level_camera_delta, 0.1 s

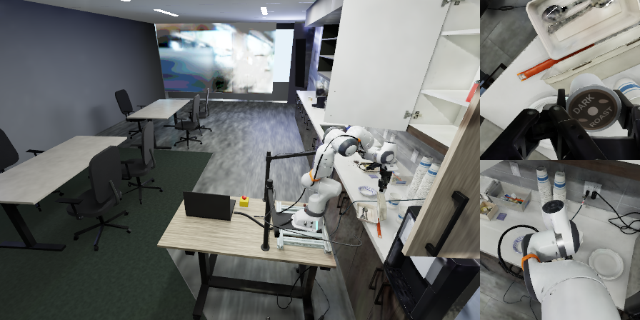R 1014 910 1320, 6 99 -13, 80 2 59, 51. Camera 1191, 0 46 89, 100 0 0

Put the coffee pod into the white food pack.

R464510527499487496461
